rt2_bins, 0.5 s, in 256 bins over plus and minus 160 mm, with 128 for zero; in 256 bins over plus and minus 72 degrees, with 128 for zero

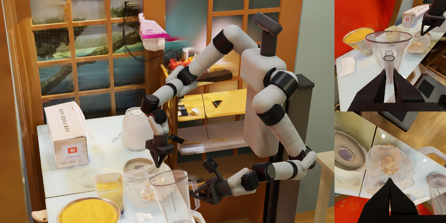R 431 34 129, 11 7 -99, -43 90 2, 0. L 384 333 185, 70 -57 -44, -67 -74 -11, 16. Camera 890 1701 1203, -26 -86 -44, -96 28 0

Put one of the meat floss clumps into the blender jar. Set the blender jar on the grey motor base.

0 128 128 128 128 128 128 255 128 128 127 128 128 128 255
